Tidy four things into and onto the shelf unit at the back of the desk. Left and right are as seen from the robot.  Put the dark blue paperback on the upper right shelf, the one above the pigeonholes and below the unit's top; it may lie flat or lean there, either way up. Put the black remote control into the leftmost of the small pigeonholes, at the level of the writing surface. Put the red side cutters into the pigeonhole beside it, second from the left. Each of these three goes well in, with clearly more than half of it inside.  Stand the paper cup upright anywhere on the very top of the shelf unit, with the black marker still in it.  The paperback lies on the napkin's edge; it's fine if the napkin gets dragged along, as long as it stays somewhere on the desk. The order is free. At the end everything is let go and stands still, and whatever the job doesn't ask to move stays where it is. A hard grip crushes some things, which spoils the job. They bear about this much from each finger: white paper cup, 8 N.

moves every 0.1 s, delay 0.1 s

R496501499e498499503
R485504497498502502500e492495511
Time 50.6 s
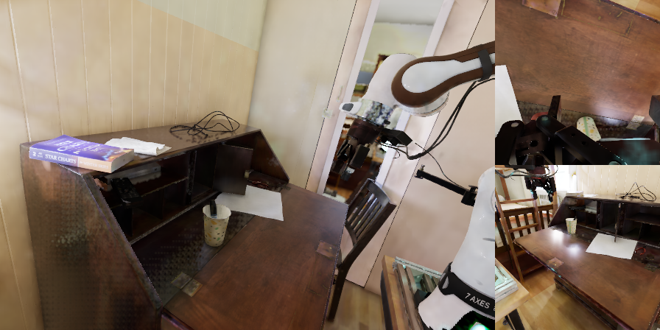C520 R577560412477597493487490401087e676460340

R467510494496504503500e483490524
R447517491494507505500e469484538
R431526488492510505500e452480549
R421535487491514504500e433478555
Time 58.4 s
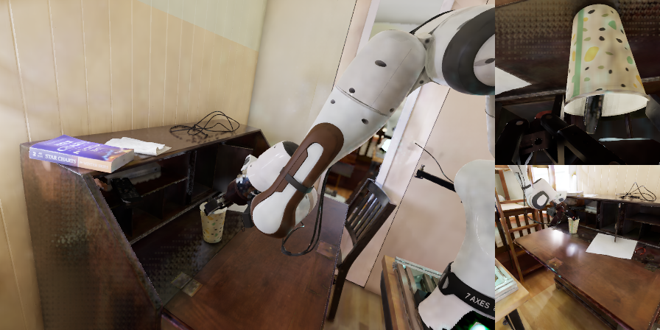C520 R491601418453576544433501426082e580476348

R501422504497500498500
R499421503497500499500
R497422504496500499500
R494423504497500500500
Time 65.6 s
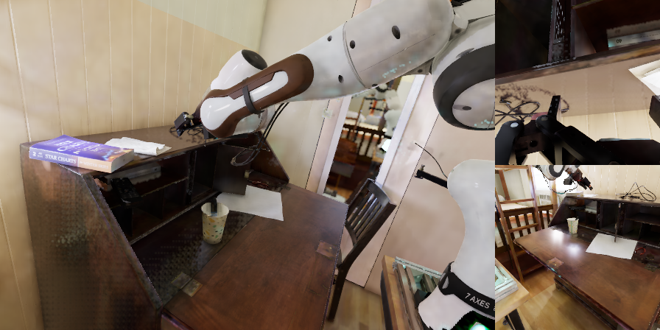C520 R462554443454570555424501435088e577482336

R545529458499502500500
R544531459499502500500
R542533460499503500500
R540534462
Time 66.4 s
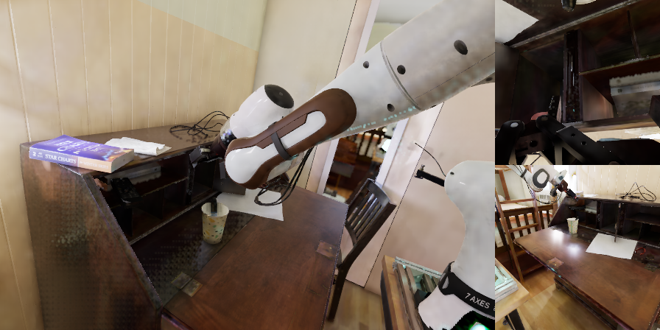C520 R480571423458571557419499442088e584480319

R534537471503503500500
R534537472504503500500
R534538472504503500500
R532537472503503500500
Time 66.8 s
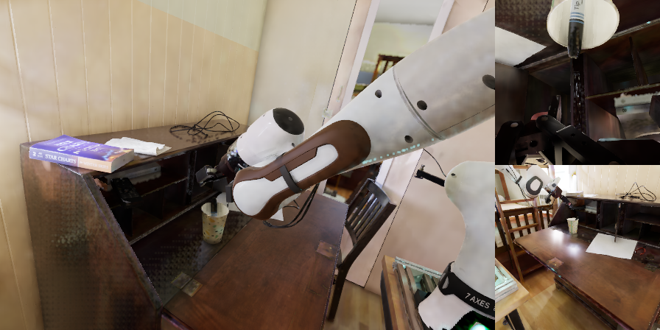C520 R488581415461570559416499445088e585484311

R530533475503503500500
R527528478503502501500
R524523482503502501500
R521518486
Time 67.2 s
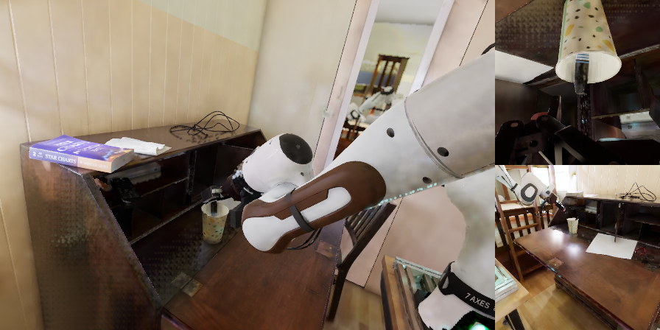C520 R494590408463570561414500449088e586489304

R518515488
R516512490
R515511490
R515510491502500500500
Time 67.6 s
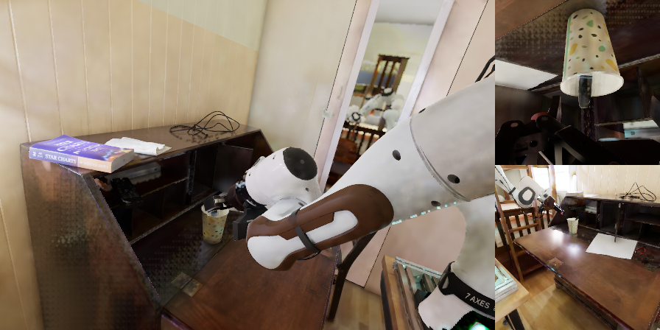C520 R497594405464569563413500450088e587492301

R515510490
R515510490
R515510490
R514508492
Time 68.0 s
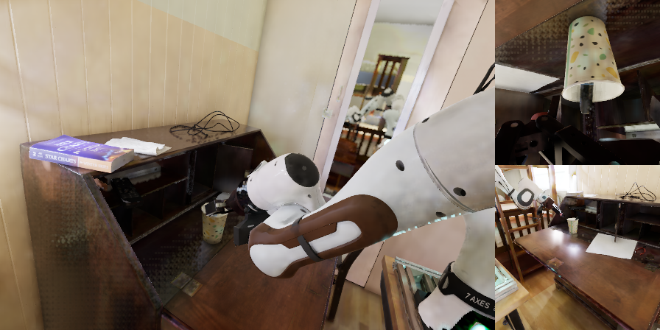C520 R498596404464569563413499451088e587494300

R513505494
R511504495
R511503496
R510503496
R510503496
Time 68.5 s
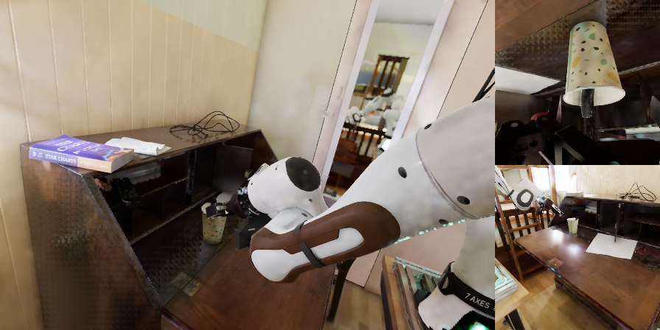C520 R499597403464568564413500451088e587494299

R510503495
R507502495
R504500496
R501499497
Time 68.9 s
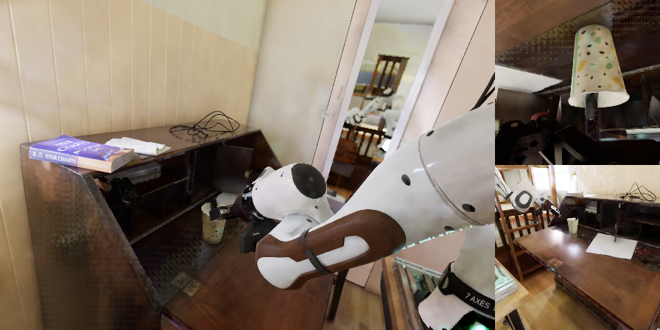C520 R501598402464567565413501450088e588495298

hold
hold
hold
hold
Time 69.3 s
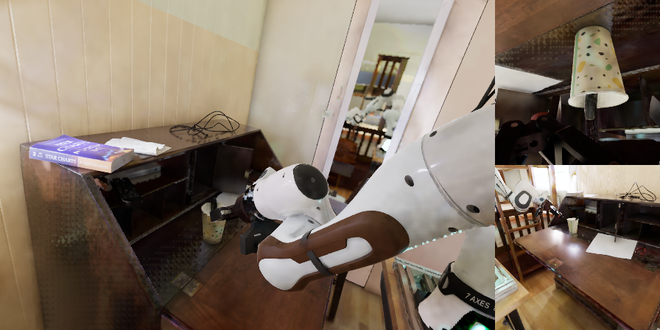C520 R501598402464567564413501450088e588494298

hold
hold
R500500502
R500500503
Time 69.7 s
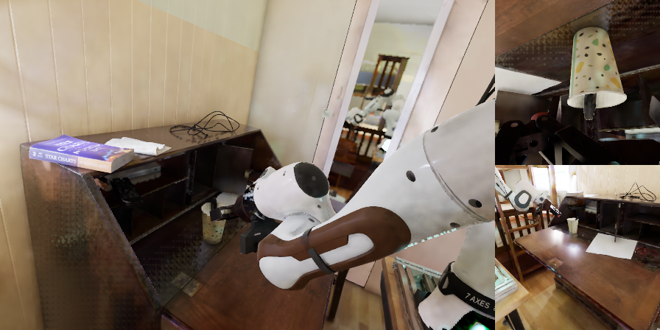C520 R501597401463568564413500450088e588493298

R500500503
R499500502
hold
hold
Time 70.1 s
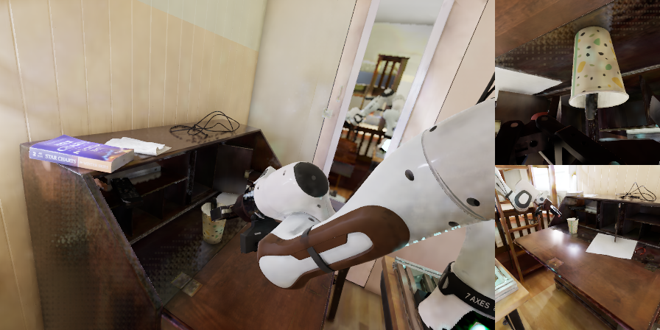C520 R502597402464568564413500451088e588493299

hold
hold
R496510505501500500500
R493520509502500501500
R489532515504500502500
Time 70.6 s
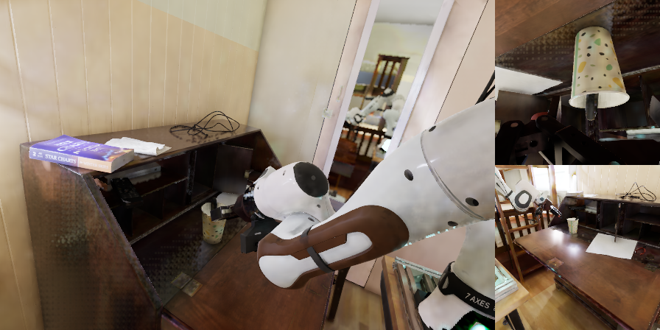C520 R502598402464568564413500451088e587494299

R486541520505500502500
R486539521505500502500
R484536524506500502500
R484531524507500503500
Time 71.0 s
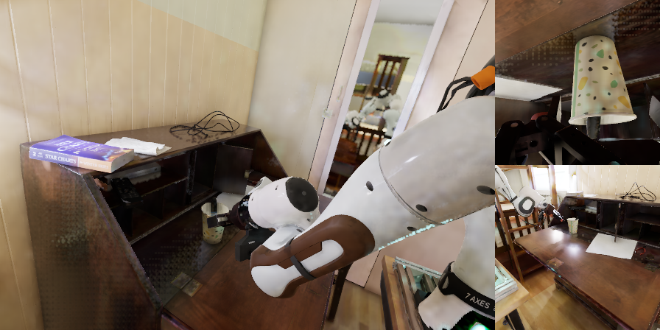C520 R499606406463566565413500451088e580498305

R486525518506500503500
R487521517506500503500
R488519516505500502500
R489517515504500502500
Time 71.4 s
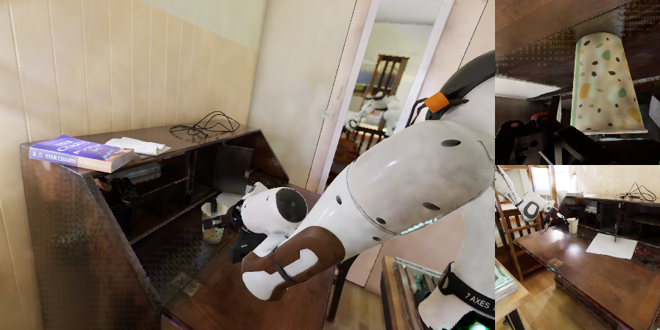C520 R496610412462563568413501450088e574504309

R491516513504501502500
R493515511503501502500
R494514510503501502500
R494513510503501502500
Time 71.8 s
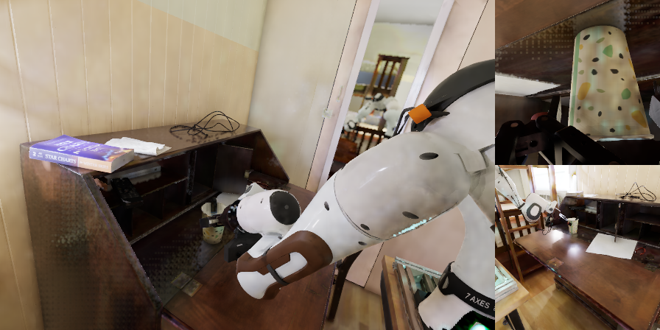C520 R493612415461561569413501450088e572508310

R495513511503501502500
R495512512503500502500
R496512510503500502500
R497512507503500502500e495521498
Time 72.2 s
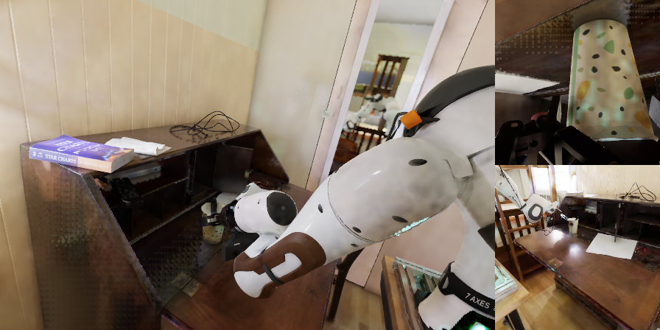C520 R492612418460559570413501450088e571510311

R499513504
R500513501
R501512502
R501511502
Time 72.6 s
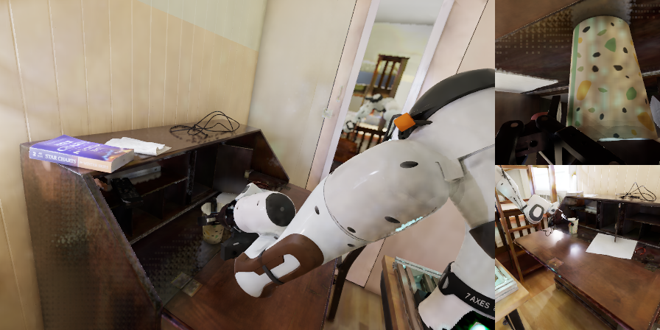C520 R491612419460559570413500450088e570511311

R501510502
R500507501
R500504500
hold
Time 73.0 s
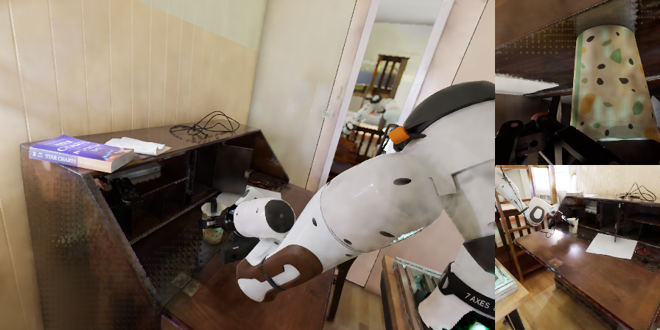C520 R492615420460557571413501450088e569515311

R499498498
R499497498
R500497499
R501497500
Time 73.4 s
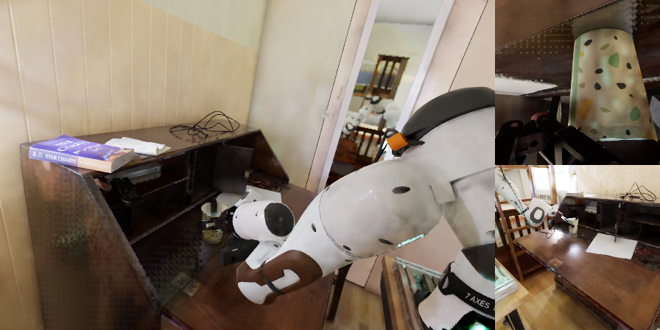C520 R491615419459557572413501450088e569516310

R502498500
R502498500
R502499499
R502500499
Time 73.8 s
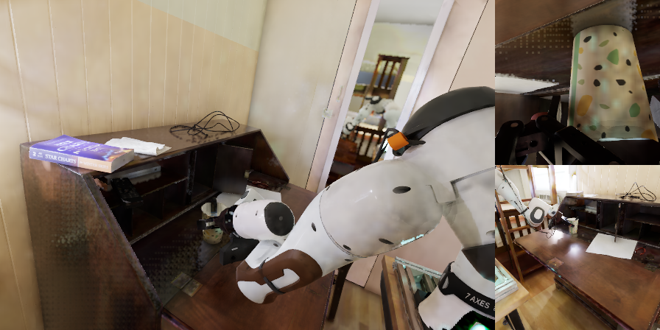C520 R491615419459556572413501450088e569516310

R503500499
R503500499
R503500499499501499493
R503500499499501499493
R502500499499501499495
R502499499
R501496500
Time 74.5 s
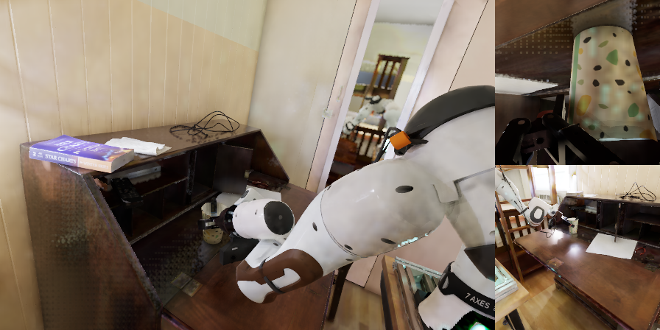C520 R491615419460557572413501451080e570516310

R501494500
R501491500
R500489500
R500487500
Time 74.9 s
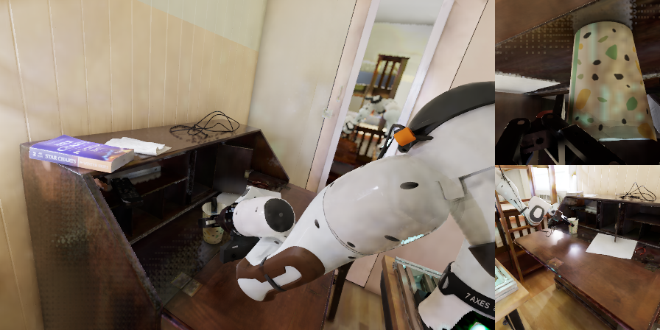C520 R491613419460557572413501451081e570515309

R500486500
R500482500
R500479500
R499483499
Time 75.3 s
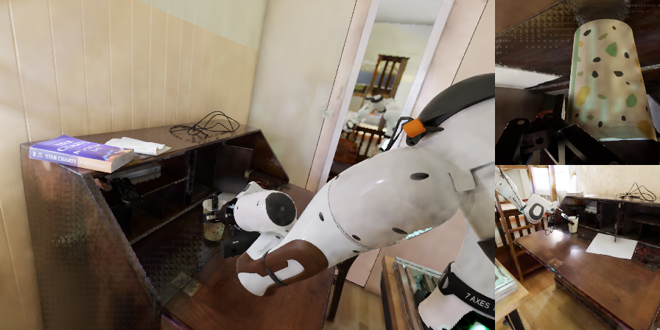C520 R491609419460557572412500452081e571512309

R499489499
R499495499
R499498500
R498499500
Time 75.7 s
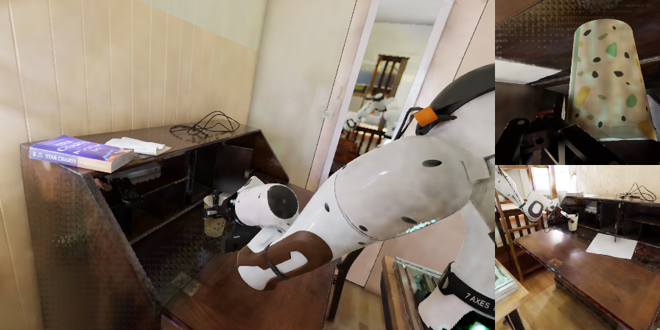C520 R492606419461558572412499452081e573509308

R498499500
R497499500
R497499500
R497499500
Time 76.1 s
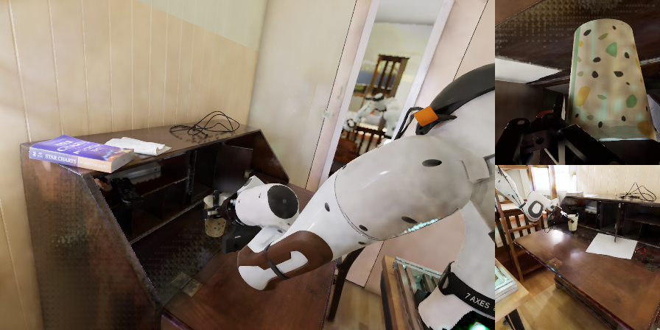C520 R492606419461558572413501451081e573509308

R497499500
R497499500
R498499500
R498499500
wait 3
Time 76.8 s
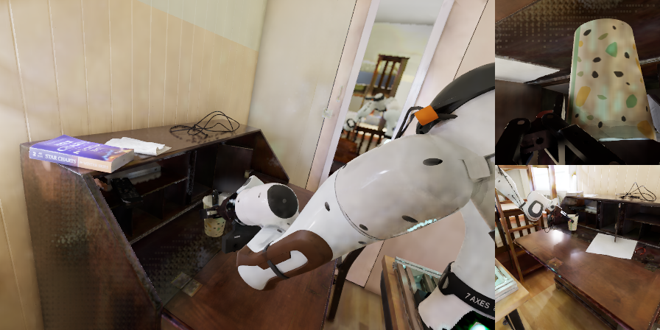C520 R491606419460558572413501451081e573509308

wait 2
R500487502
R499474502
R496454505500498500500
R495441506499497500500e516451510
R496432508497496499500
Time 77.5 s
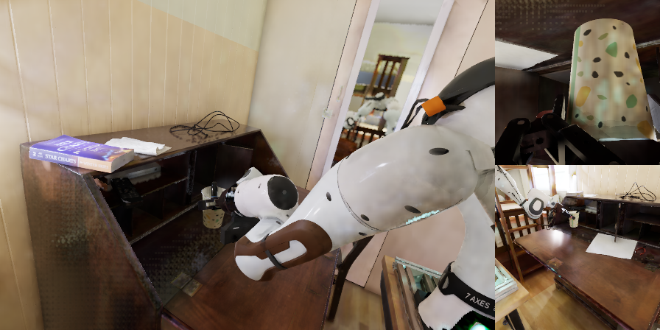C520 R489597421458555573414501450081e574506309

R496428509496495498500
R496427509495494498500
R495428507495493497500
R493430507495493497500
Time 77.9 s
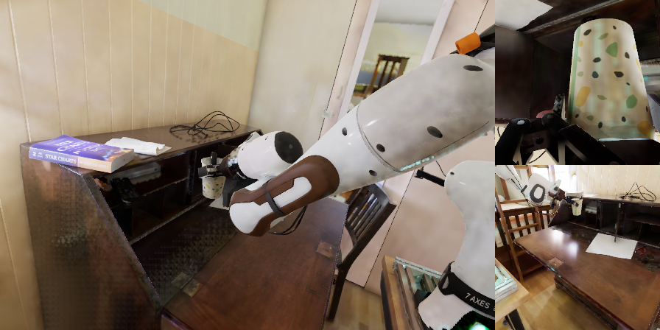C520 R485574427455554572416501446081e579492313

R490432507496492497500
R480438512497492498500
R469442518497491498500
R462456522498491499500e502479539
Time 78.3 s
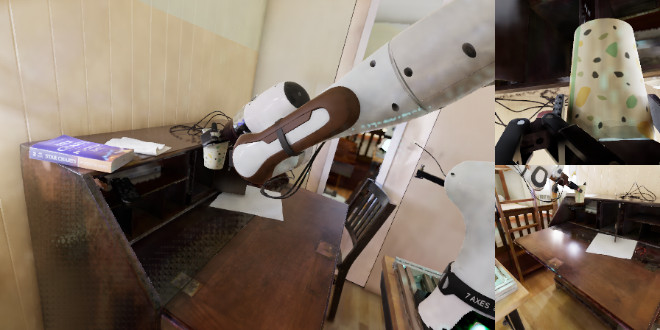C520 R482552433452556568419501442081e585479319

R458467525498492499500
R457477527499493499500
R463487518499494499500
R460495516499494499500
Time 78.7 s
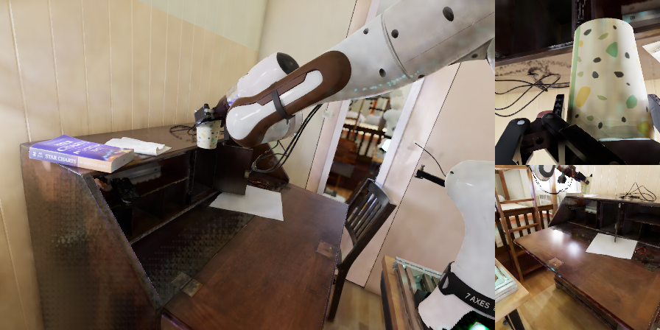C520 R473541442448557564422500437081e585475329

R457501516499494499500
R453504519499494499500
R460504516500495499500
R460506520500495499500
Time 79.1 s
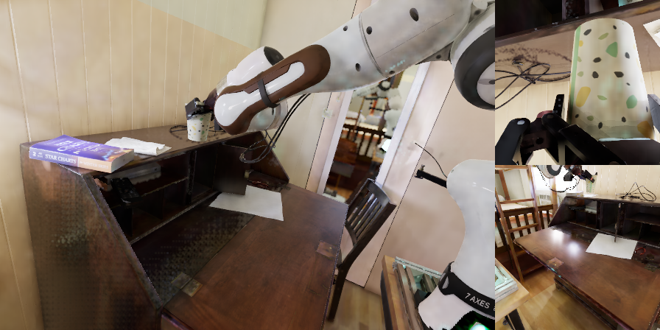C520 R464539449445557562425499434081e581477339

R457510521500495498500
R453515523501495497500
R459517520501496497500
R457520522501496497500
